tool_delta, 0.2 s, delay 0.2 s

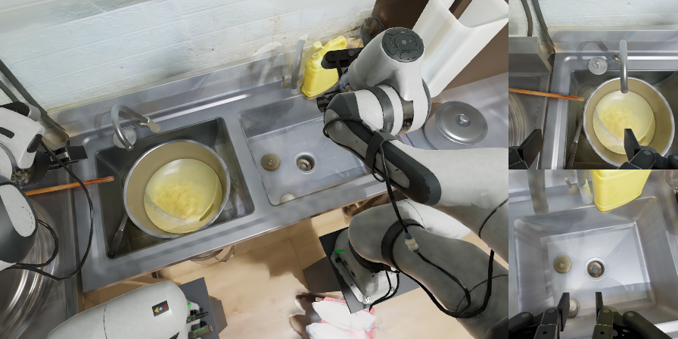R 220 684 486, -6 95 32, 99 1 15, 32. L -414 562 264, -16 87 46, 95 0 32, 89. Camera 1196, 0 92 40, 100 0 0

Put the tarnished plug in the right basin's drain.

R473433632497476520501
